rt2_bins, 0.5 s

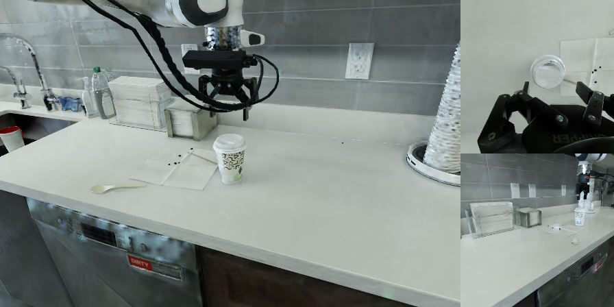R 719 -120 184, 0 0 -100, -23 97 0, 87. Camera 166 -535 444, 71 53 -46, 58 -81 -5

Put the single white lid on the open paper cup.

0 128 128 128 128 128 128 0
